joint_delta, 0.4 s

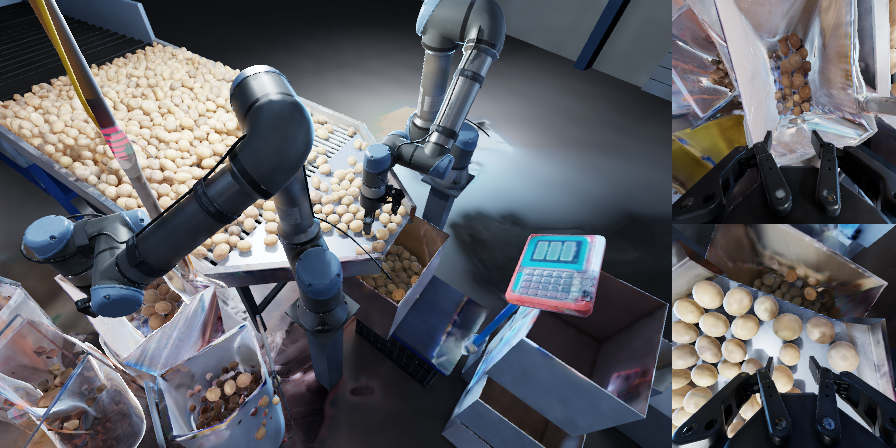R joints 8 -99 -128 -43 90 -112, 75 63 245, 0 0 -100, -48 88 0, 56. L joints -26 -94 -115 -58 88 71, 340 752 345, 5 1 -100, -13 -99 -2, 62. Camera -318 678 1110, 43 -48 -76, -75 -66 -1

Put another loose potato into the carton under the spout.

R500466485548500500501 L500500500500500500499
